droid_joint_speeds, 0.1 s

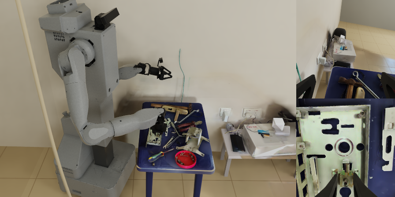R joints -27 -33 54 96 31 -37 81, 458 -56 20, -12 22 -97, 98 16 -9, 22. L joints -29 -6 8 -138 13 29 -13, 434 308 271, 94 27 -21, 31 -93 19, 89. Camera 860 -1457 1302, -26 78 -56, 95 32 0

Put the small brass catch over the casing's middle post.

[-0.20, 0.17, 0.08, 0.02, 0.12, -0.15, 0.02, 0.67, 0.00, 0.00, 0.00, 0.00, 0.00, 0.00, 0.00, 0.01]
